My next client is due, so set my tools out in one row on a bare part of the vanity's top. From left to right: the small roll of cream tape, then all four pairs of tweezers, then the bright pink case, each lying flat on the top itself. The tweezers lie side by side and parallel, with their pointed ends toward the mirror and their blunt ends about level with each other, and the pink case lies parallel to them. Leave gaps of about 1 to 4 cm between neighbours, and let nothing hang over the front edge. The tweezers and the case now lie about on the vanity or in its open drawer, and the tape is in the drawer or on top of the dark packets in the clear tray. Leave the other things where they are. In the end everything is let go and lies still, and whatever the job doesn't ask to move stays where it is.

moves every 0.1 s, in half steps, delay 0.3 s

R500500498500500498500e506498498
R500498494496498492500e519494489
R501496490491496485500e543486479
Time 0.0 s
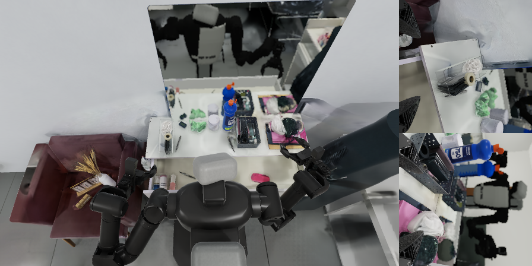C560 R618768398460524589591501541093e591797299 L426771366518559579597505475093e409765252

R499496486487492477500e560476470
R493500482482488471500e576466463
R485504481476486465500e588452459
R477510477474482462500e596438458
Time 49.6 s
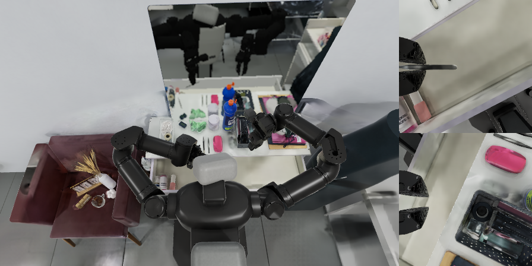C560 R572770381500600500590499544016e629701338 L486798369500600500452499412008e414709358

L500498500500582500492
L482502499500594504492
L482506499500596504492
L484504503500594502492
L488504503500596502492
L490502507500556502492
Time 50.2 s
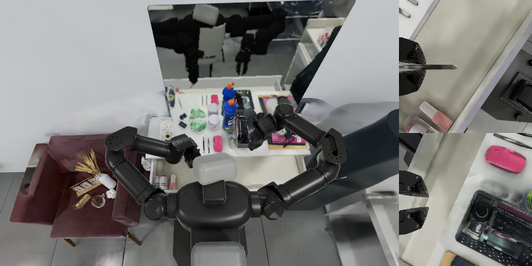C560 R572770381500600500590499544016e629701338 L488798368501600500413501451008e409703353

L494502506500514502492
hold
hold
hold
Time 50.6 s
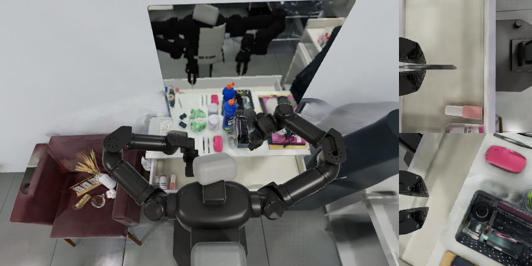C560 R572770381500600500590499544016e629701338 L486798368500600500400500499008e407703351

hold
L502500508e502502502
L506500528e509508509
L513500555e517516521
L519502579502500500492e528524530
L524504595e536532538
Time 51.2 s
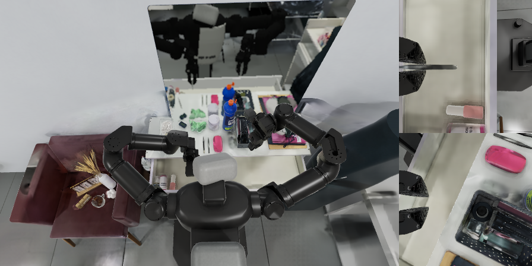C560 R572770381500600500590499544016e629701338 L486798370499600500400499499009e408703352

L528504598502500500492e540538540
L530506596e544544539
L527510588e544546535
L523512577498498498492e542546529
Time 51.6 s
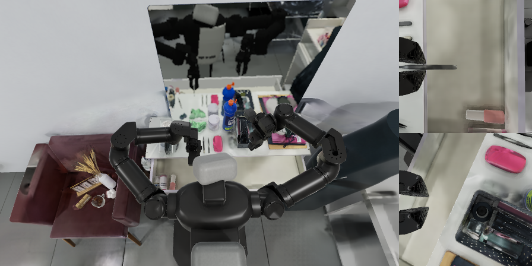C560 R572770381500600500590499544016e629701338 L489799386499600501400499500008e413708357

L518514563498496496492e536540524
L515512547e527532516
L508508526498498498492e519522511
L507504510e510510505
